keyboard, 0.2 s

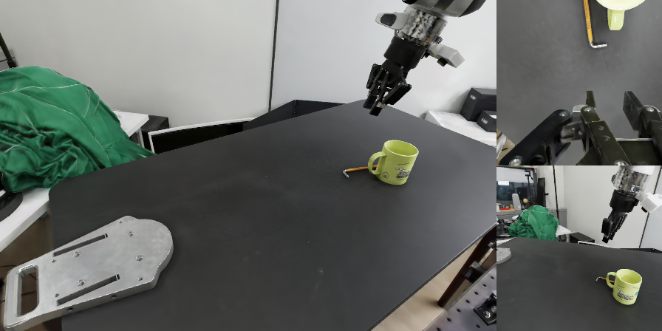R 315 274 671, -26 97 2, 11 5 -99, 34. Camera 479, 2 56 83, 100 -3 0

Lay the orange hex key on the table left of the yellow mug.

> a5 f20 w2 q2 l4 x1
